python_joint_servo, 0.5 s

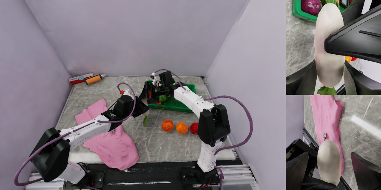R joints 22 112 92 -29 -43 31, 390 -18 182, 20 81 -55, 24 -58 -78, 84. L joints -40 92 58 5 2 -57, 335 -25 169, 65 -60 -47, -6 -66 75, 46. Camera -73 5 823, 62 -3 -79, -4 -100 1
right.servo_j([0.381, 1.951, 1.598, -0.502, -0.752, 0.539])
right.gripper.move(0.084)
left.servo_j([-0.707, 1.603, 1.014, 0.094, 0.038, -0.994])
left.gripper.move(0.046)

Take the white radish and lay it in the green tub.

right.servo_j([0.398, 1.956, 1.580, -0.498, -0.749, 0.549])
right.gripper.move(0.085)
left.servo_j([-0.705, 1.610, 1.020, 0.083, 0.042, -0.991])
left.gripper.move(0.000)
